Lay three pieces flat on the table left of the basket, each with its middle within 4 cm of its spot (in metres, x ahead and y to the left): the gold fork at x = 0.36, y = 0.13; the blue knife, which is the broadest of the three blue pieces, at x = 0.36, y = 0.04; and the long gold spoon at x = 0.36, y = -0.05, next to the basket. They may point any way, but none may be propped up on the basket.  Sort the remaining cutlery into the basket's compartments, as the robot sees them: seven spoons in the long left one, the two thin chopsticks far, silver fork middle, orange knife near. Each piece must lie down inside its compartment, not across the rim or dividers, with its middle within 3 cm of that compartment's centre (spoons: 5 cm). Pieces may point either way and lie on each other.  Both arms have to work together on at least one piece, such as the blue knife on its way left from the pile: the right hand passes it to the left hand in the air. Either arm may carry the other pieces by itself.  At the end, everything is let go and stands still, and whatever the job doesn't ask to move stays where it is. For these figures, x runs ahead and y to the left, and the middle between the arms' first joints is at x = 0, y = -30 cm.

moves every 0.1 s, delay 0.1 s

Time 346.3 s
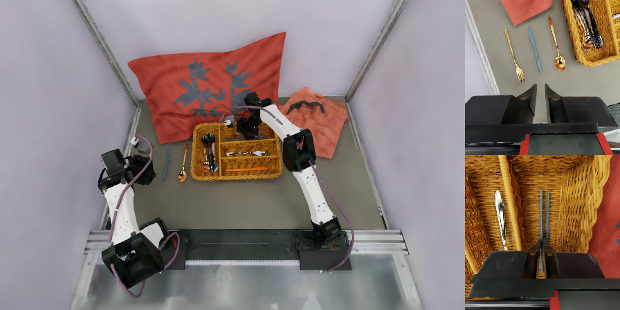C560 R505732411451587502498497600005 L409704353518571568597499475018

R500491502
R500491502
R499492501
R500495501
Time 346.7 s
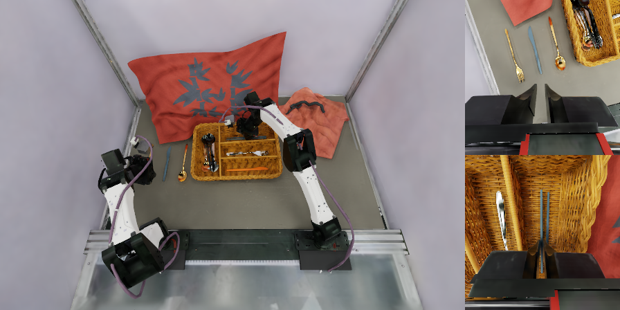C560 R505730411451587503498496600005 L409704353518571568597499475018

hold
hold
R500502500
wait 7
R500502500499500499514
R500502500499500499511
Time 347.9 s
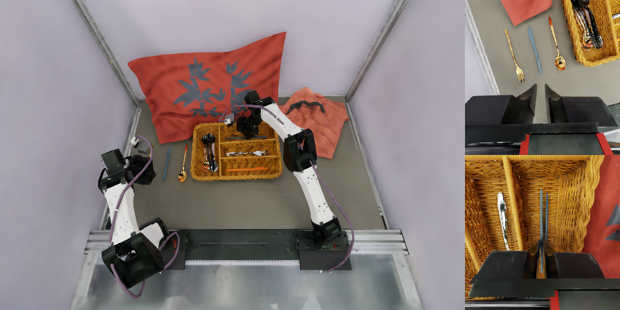C560 R505729411450587504498495600005 L409704353518571568597499475018

R501503500499500499509
R502509498
R503512496497500498500
R502511496
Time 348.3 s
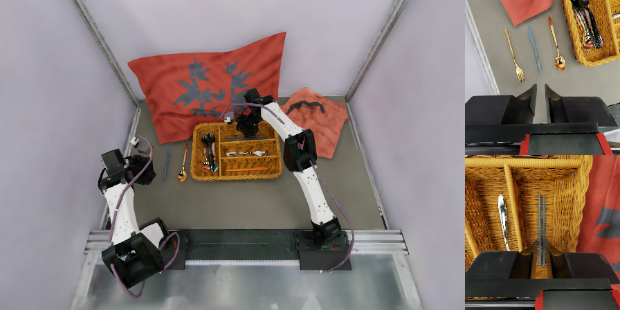C560 R504726412450586505498493600015 L409704353518571568597499475018

R501489497501500502500
R501466498503499505500
R503449495505499508500
R502430494507498510500
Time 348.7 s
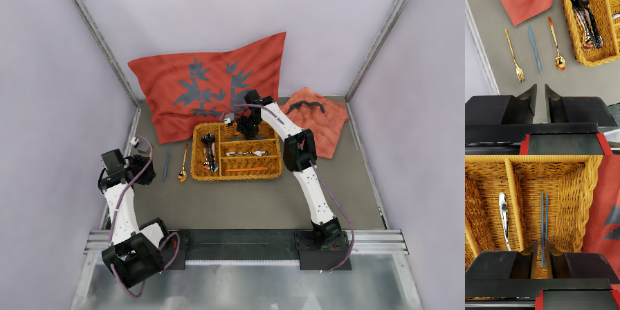C560 R505727411450587503498495600015 L409704353518571568597499475018

R508425483506499510500
R515430474504499510500
R522448463500499507500
R523462462498499505500
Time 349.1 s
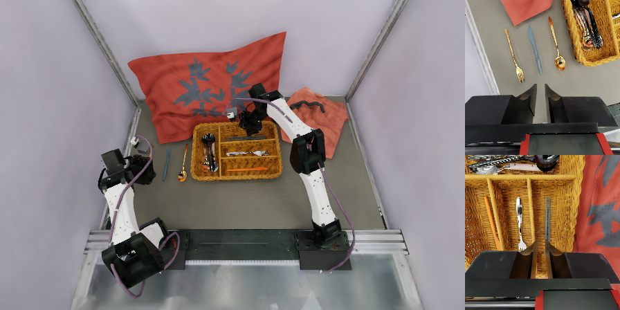C560 R508712405446584504498494600015 L409704353518571568597499475018

R520471466498499504500
R513478476499499504500
R512480478499498504500
R511480480499498504500
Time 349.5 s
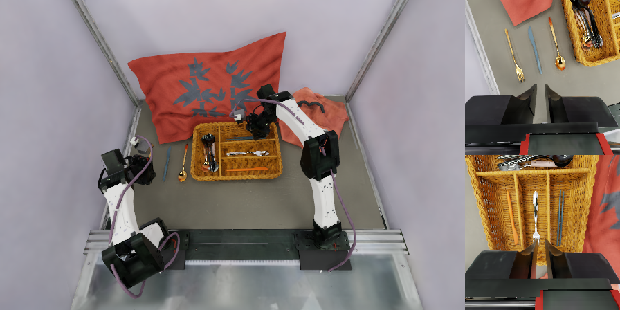C560 R513707395445583501499498600015 L409704353518571568597499475018

R512480479499499504500
R511479481500499504500
R508479484501499504500
R507480486501499504500
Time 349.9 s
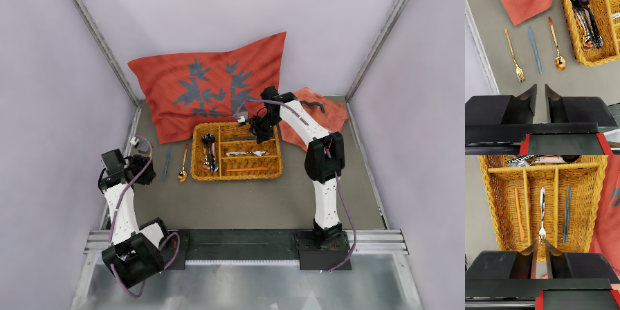C560 R516706391445583498499502600015 L409704353518571568597499475018

R506482487501499503500
R507484487500499503500
R507484487501499503500
R507484488501499503500
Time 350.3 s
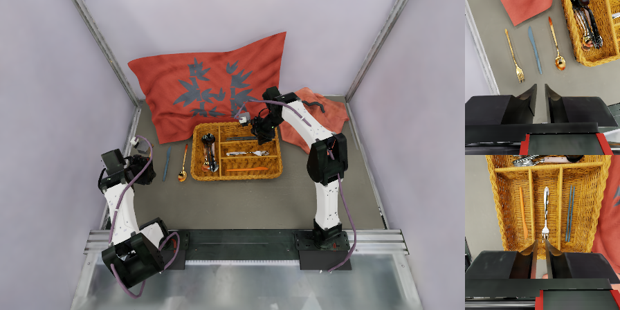C560 R518704388445583496498503600015 L409704353518571568597499475018

R505484490501499504500
R503484493502499504500
R502486494502499504500
R502486494502499503500
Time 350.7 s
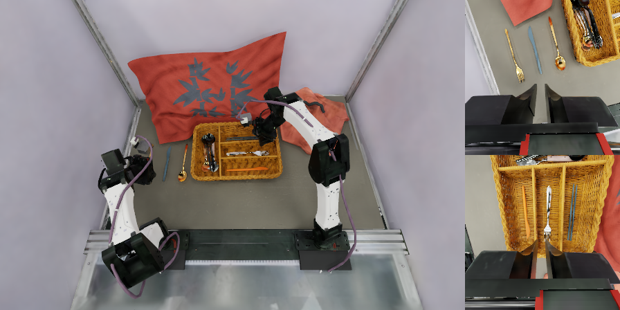C560 R519704387444583496498504600015 L409704353518571568597499475018

R502486495502499503500
R502486495502499503500
R501487496502499503500
R501491497502500502500
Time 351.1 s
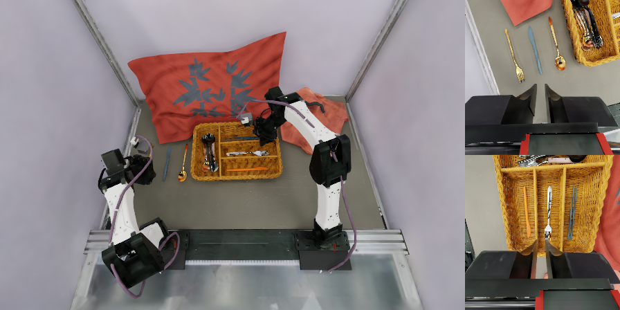C560 R519701386443582497498502600015 L409704353518571568597499475018

R500497499
R500503500
R499504502
R499504502
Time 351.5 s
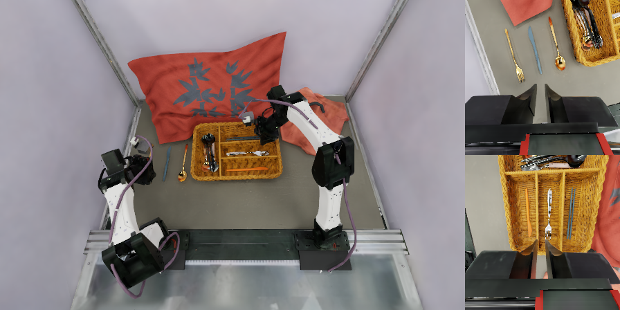C560 R519699385442582497498502600015 L409704353518571568597499475018

R499504502
R499503502
R499503502
R499503502
R499503502
R500503501
R500503500
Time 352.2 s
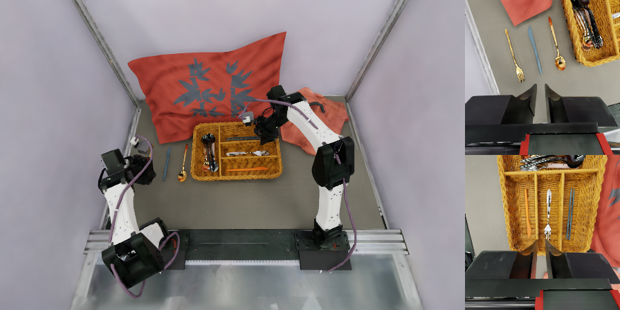C560 R519699385442581498498501600015 L409704353518571568597499475018

R500503500
R500503500
R500503500
R500503500
R500503500
R500502500
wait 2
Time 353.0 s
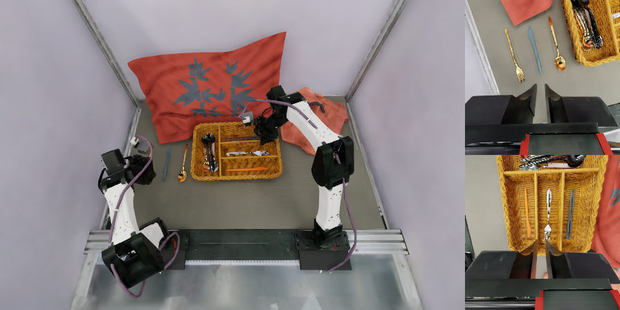C560 R519700386442581498498501600015 L409704353518571568597499475018

hold
hold
hold
hold
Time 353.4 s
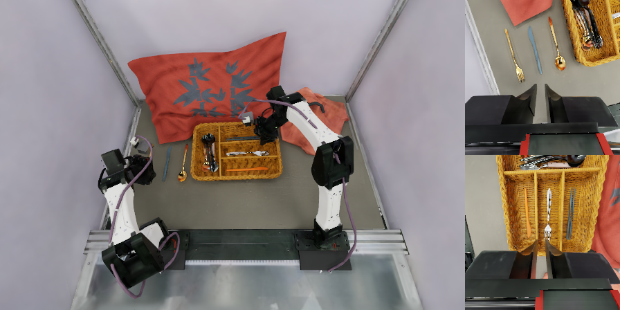C560 R519700386442581497498501600015 L409704353518571568597499475018

done
